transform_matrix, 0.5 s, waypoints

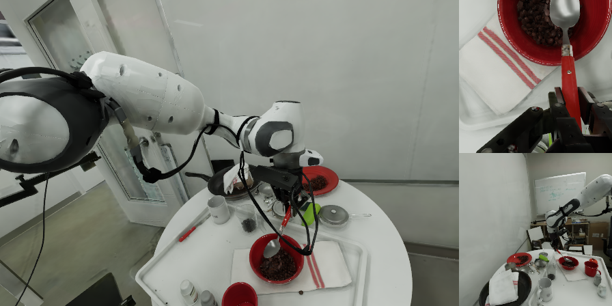R 683 -158 150, -15 1 -99, 8 100 0, 16. Camera 295 -426 597, 57 72 -39, 69 -68 -24
matrix: -0.985 0.083 -0.149 0.683 0.082 0.997 0.013 -0.158 0.149 0.000 -0.989 0.150; gripper: 0.016

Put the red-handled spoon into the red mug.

matrix: -0.990 0.074 -0.120 0.675 0.074 0.997 0.009 -0.155 0.120 0.000 -0.993 0.174; gripper: 0.000
